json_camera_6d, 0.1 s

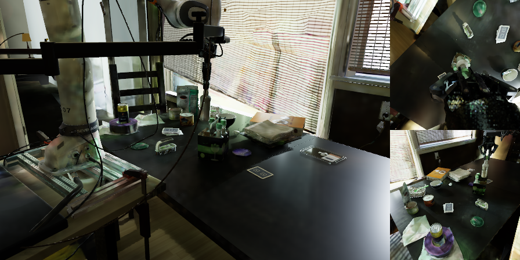R 44 -181 1184, -4 95 32, -2 -32 95, 25. Camera 545, 1 -94 -33
{"arm": {"position": [0.044, -0.181, 1.184], "rotation": [-0.999, -0.029, -0.035, -0.024, -0.321, 0.947], "gripper": 0.025}}

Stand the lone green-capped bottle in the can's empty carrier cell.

{"arm": {"position": [0.044, -0.145, 1.196], "rotation": [-1.000, -0.009, -0.010, -0.006, -0.333, 0.943], "gripper": 0.000}}
